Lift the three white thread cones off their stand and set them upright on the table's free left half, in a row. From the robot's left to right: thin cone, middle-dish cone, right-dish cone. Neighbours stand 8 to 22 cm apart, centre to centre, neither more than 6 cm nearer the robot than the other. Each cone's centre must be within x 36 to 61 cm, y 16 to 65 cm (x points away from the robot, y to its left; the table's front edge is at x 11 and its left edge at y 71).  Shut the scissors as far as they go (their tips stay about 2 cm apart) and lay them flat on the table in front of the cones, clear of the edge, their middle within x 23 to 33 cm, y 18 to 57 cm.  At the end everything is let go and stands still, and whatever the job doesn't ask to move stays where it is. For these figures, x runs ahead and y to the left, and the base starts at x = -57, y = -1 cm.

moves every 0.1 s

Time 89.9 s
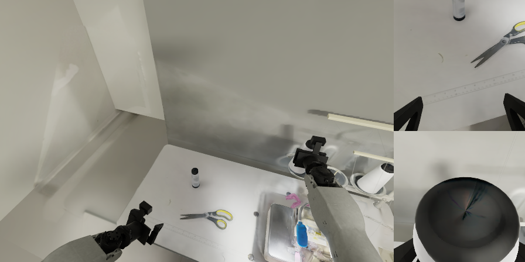C545 R609666383526540588596499472059e589651226 L452702326542567561582501443088e372606222 E500544

R431496507500495501490
R429500506500493501490e467503503
R431502504500493501490e468503502
R431507502500492501490
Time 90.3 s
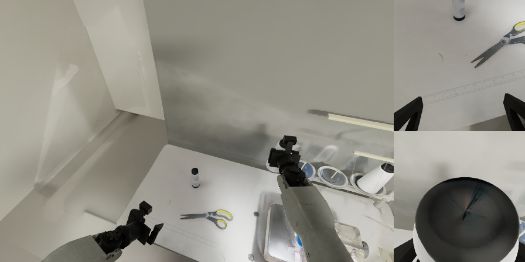C545 R582667385518540590598499481059e578652227 L452702326542567561582501443088e372606222 E500544

R430509501500492501490
R434512500500491501490
R434514500500491501490
R435515500500491500490
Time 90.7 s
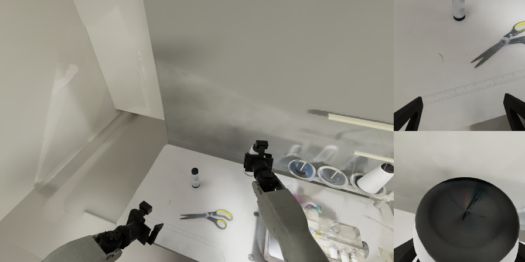C545 R556673385507540591600499493059e572653228 L452702326542567561582501443088e372606222 E500544

R434516500500491500490
R434521500500491501490
R438526499500491501490
R447536499500493501490
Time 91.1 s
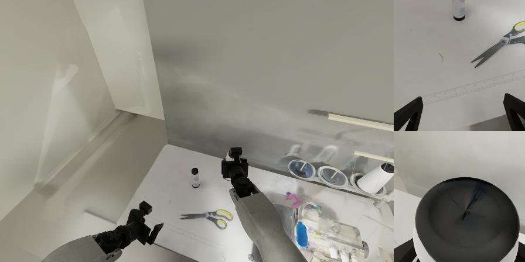C545 R531682384495539592600500505059e565652230 L452702326542567561582501443088e372606222 E500544

R455545498500495500490
R466554498
R474557497
R483549498
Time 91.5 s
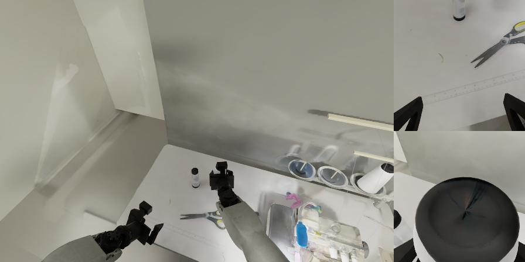C545 R521705383493540591600499508059e559651234 L452702326542567561582501443088e372606222 E500544

R488540499e494494518
R492523502e500495516
R496513505
R500508504
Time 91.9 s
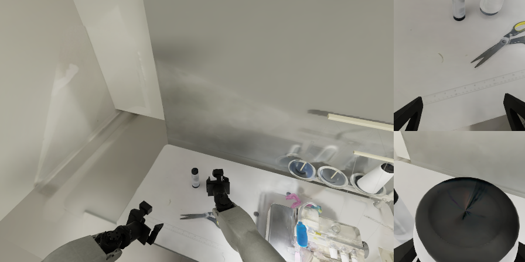C545 R518715383492540591600500509059e557650239 L452702326542567561582501443088e372606222 E500544

R499510502
R496505500
R495501500
R494500499499500500532
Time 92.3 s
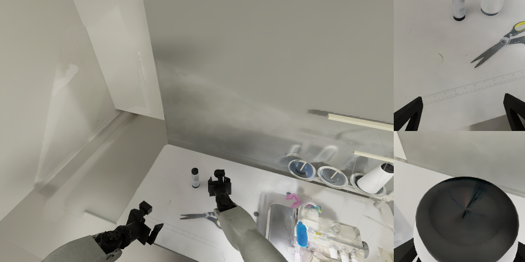C545 R520717383493539592600499508061e557649240 L452702326542567561582501443088e372606222 E500544

R494499499499500501532
R494499499499499501528e502498502
R495500499499499500508e503499502
R497500499
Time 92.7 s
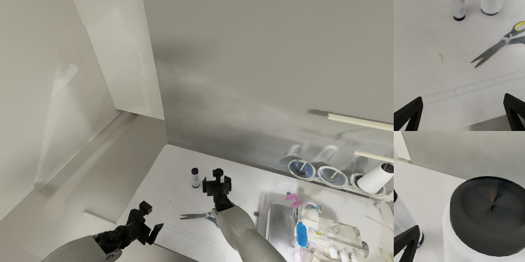C545 R517716383491539592600501509089e557649241 L452702326542567561582501443088e372606222 E500544

hold
hold
hold
hold
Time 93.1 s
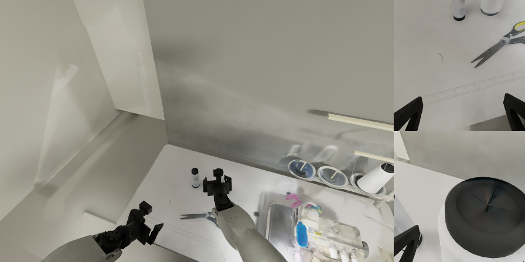C545 R517716383492539592600500509089e557649241 L452702326542567561582501443088e372606222 E500544

hold
hold
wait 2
R501492490
R502485480
